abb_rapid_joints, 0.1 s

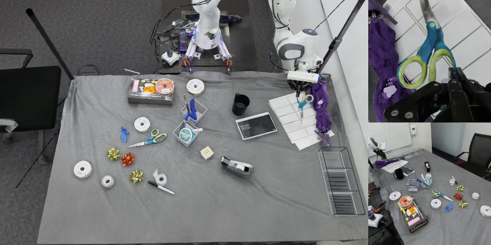R joints 54 25 -8 -127 -42 168 -70, 416 452 124, 37 11 -92, -37 -90 -25, 5. Camera 1221 -157 1392, -45 1 -89, 1 100 0
MoveAbsJ [54.0,25.1,-7.8,-126.9,-42.1,167.8,-69.6], vmax, fine, tool0;
g_MoveTo 5.4;

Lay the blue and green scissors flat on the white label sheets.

MoveAbsJ [59.7,29.9,-12.7,-123.6,-50.8,167.6,-52.4], vmax, fine, tool0;
g_MoveTo 0.0;
